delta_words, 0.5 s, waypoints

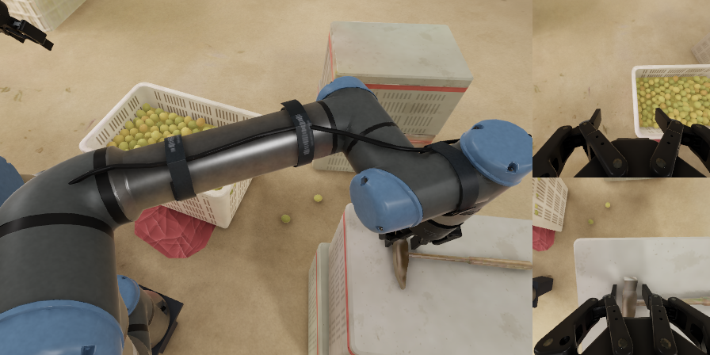R 262 577 253, 1 100 9, 99 0 -11, 44. L -610 496 784, 17 88 43, 93 0 -37, 88. Camera 1073, 0 82 57, 100 0 0

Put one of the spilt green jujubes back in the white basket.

R up 45 open 6 L right 0
